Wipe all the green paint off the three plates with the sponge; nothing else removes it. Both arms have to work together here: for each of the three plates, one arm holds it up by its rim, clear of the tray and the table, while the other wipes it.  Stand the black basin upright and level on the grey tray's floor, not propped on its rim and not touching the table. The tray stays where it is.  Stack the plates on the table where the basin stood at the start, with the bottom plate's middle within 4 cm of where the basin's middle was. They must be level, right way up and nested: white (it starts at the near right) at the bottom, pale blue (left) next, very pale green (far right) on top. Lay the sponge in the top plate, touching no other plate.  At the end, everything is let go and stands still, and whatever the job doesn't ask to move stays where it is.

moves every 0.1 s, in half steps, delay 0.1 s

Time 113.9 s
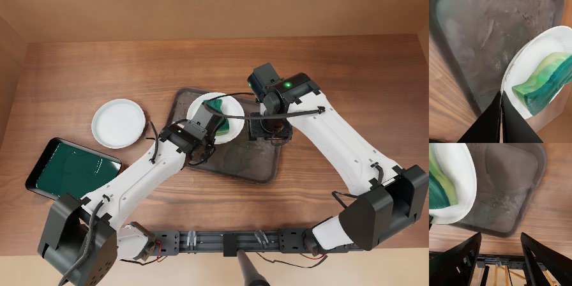C572 R537658306498600503600502503064 L493672309514593535531463588003

R560464470527502507500 L412514499500464506498
R554466474528502505500 L410514498498464506498
R548468477526502504500 L408514499498464506498
R544472481524502505500 L413516497498466506498
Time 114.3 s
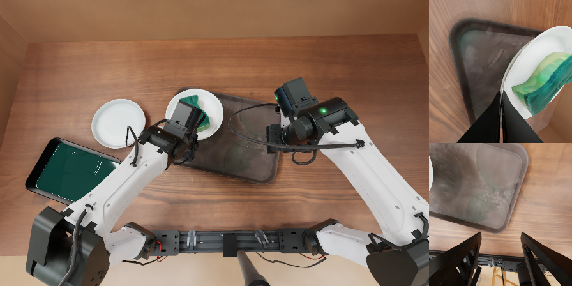C572 R547655299496599513600504502064 L479672311508592538513462591003

R528474496520502504500 L412516494498466506498
R510480508516502504500 L410516493498464506498
R501486513512502503500 L414516495498466506498
R501486513509504504500 L414516495498466506498
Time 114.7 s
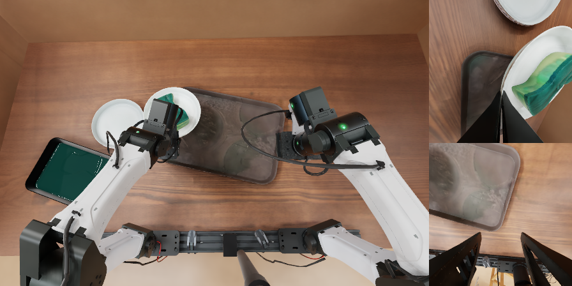C572 R552653296495598519600505503064 L465672312501592539496461592003

R501484513509504504500 L412516494496464505498
R501484513511504505500 L416516494496466505498
R498484510509504504500 L416514494498466506498
R500488506506502502500 L414514495498466506498
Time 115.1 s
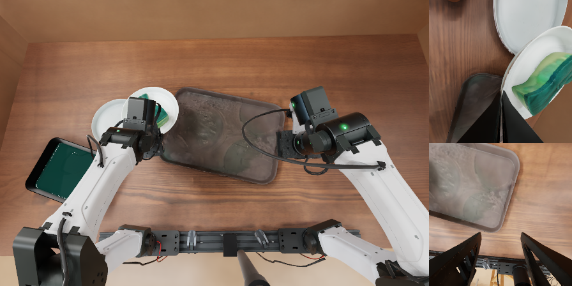C572 R552653297494598521600505503064 L452672313494592538479461590003

R498494504 L418514494496466505498
R498496504 L419524493496468505498
R498496504 L422532494494470504498
R498496504 L429538493492472503498
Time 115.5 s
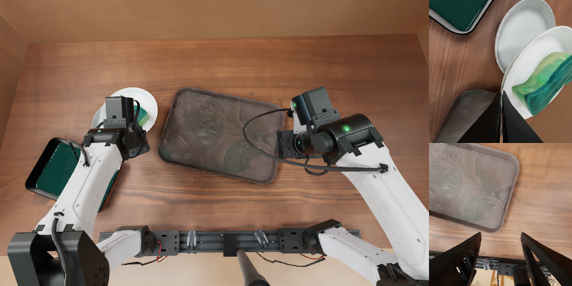C572 R552652297494597522600506503064 L438672314486591538463460584003

R498496504 L449542488488478504498
R498496504 L467546491492488503498
R498496504 L476548495494492504498
R499496502 L483554489492496503498
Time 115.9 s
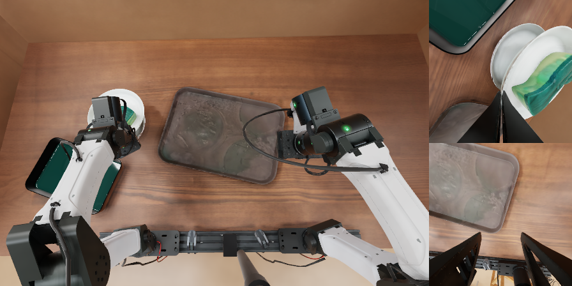C572 R552652297494597522600506503064 L431675315482591538455459579003

R499496502 L488556482488496502498
R499496502 L490552483488498502498
R499496502 L489548485488498502498
L491546485488500502498
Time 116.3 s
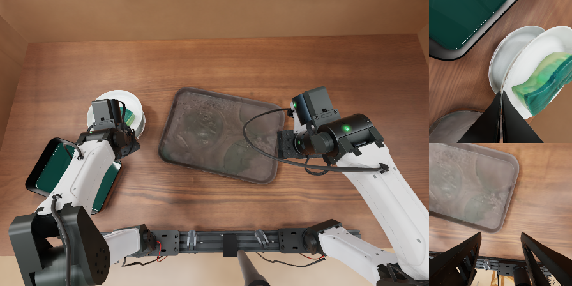C572 R552652297494597522600506503064 L429678316481591538453458578003

L492546484488500502498
L494546482490502503498
L497540481490502503498
L498536480488502502498
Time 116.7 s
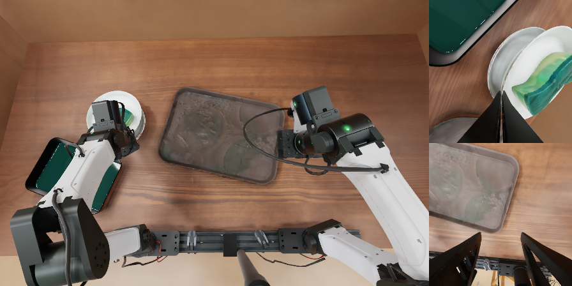C572 R552652297494597523600506503064 L427681316481590538453457577003

L499532482488502502498
L499532482488500502498
L501530483488500502498
L499530482488500502498
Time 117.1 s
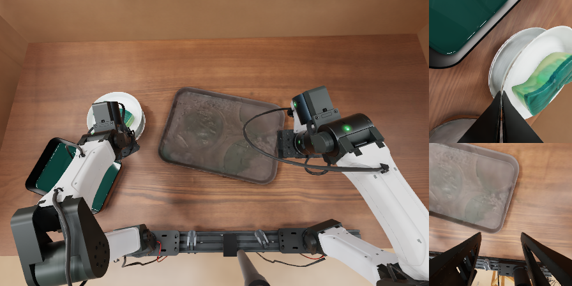C572 R552652297494597523600506503064 L427682316481591537453458578003

L500524485491500501498
L497514490
L497504497
hold
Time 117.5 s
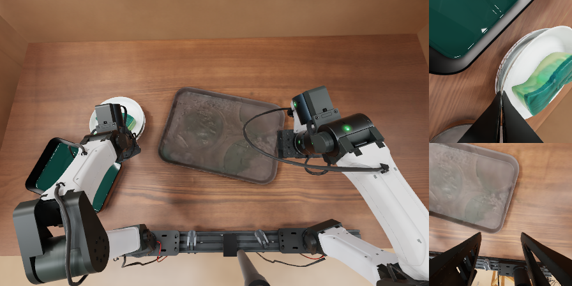C572 R552652297494597523600506503064 L428685314481592534453461579003

hold
hold
hold
L500500500500500500517
